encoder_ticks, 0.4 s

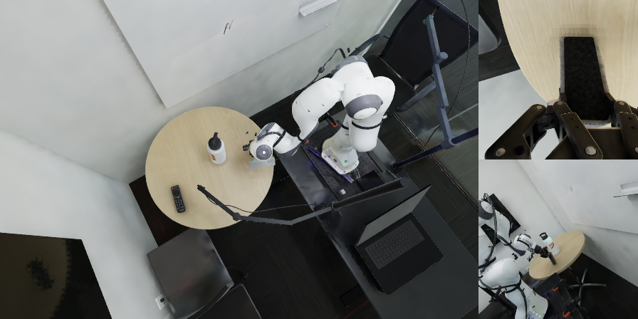R joints 56 14 11 -140 -53 143 132, 398 -248 109, -16 -41 -90, 94 -34 -1, 44. Camera 715 140 1384, -15 -26 -95, -86 50 0
2680,2207,2168,454,1441,3671,3547,44

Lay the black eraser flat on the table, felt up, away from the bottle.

2544,2164,2291,418,1983,3789,3037,5
